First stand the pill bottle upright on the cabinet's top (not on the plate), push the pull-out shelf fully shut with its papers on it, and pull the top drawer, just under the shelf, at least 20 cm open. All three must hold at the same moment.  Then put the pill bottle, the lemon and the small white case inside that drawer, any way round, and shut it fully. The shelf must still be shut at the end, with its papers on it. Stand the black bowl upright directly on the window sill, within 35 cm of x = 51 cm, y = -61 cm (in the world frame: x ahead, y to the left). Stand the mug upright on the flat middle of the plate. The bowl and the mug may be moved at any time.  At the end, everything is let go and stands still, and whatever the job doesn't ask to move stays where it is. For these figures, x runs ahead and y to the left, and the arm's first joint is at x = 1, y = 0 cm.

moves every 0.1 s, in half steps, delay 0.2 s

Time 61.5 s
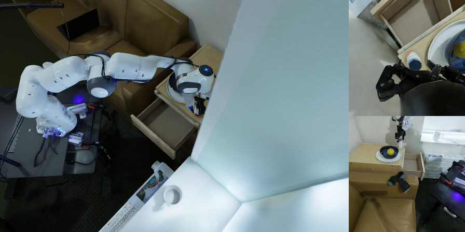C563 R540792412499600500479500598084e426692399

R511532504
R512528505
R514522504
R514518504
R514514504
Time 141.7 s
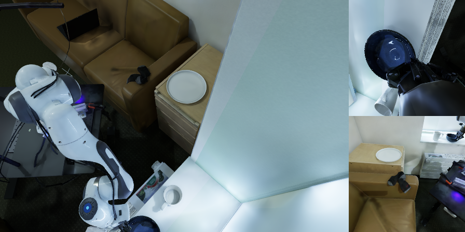C563 R449791254520597486418524551009e398660348

R512504495
R506504498
hold
hold
hold
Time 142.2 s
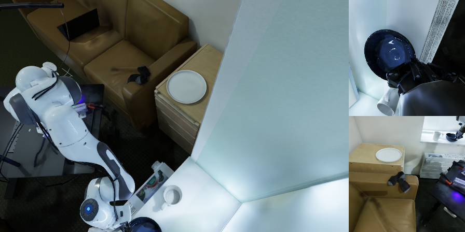C563 R451791253522597486419526552009e398661347

hold
R497502503501500502529
R497502503501500502529
R497502503501500502527
R498500504501500502518
R500496503500500500509
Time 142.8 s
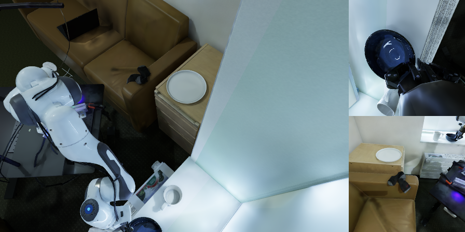C563 R451792253522597486418526552024e398661347

R501494502
R501494502
R500494503
R500496503
R498496504
R498496504
R498496504
R489456509
R480414514
R481374530
R479350549505502503500
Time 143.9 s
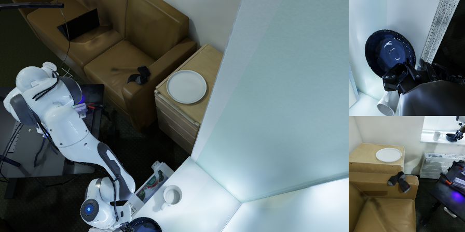C563 R451790252522596485418527551038e398660348

R503378571508502506500
R526416586509502508500
R541454588511502509500
R530486569509504511500
R532500559508504512500
